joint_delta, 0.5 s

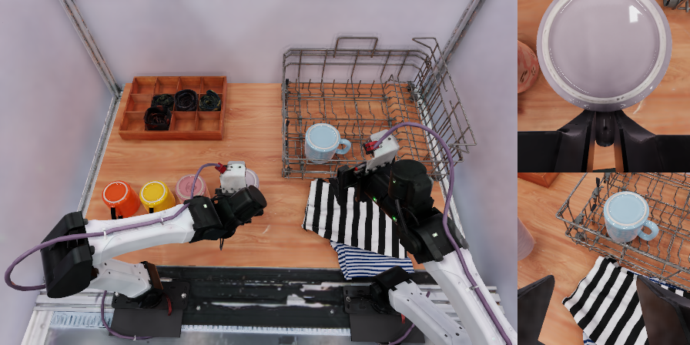R joints 25 39 48 -30 -1 0, 237 -192 262, 84 41 -36, 43 -90 -1, 85. L joints -62 76 49 -30 -38 -50, 214 72 115, 74 -10 -67, -5 -99 9, 16. Camera -166 -1 948, 50 3 -86, 2 -100 -2

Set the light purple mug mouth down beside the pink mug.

R500502499500503497501 L499518493468448485484
